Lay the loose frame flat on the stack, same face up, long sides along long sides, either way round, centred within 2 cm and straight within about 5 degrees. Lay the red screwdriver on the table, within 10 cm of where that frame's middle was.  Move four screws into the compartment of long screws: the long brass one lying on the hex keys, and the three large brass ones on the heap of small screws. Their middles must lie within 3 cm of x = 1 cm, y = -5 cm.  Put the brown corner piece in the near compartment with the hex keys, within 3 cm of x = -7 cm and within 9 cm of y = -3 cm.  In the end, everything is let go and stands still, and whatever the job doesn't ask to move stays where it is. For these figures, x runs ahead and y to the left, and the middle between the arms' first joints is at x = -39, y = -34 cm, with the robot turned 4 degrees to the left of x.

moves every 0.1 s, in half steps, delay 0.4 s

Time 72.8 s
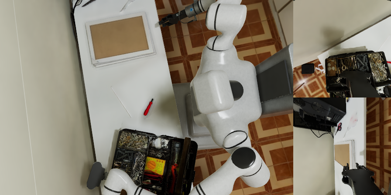C582 R518804390417553482552585512036e585710388 L473788207500600500530500595004e521694188

hold
L502502499500500500514
L502502499500500500508
L500500500500500500505
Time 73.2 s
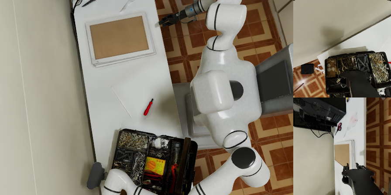C582 R518804390417553482552585512036e585710388 L472790207500600500530500595004e521695188

hold
hold
hold
L506478513500496500500
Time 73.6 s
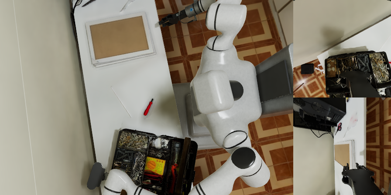C582 R518804390417553482552585512036e585710388 L473790206500600500530500596012e521695188

L513456525499492498500
L522464543500490496500
L531484556498486494500
L537494566497484492500
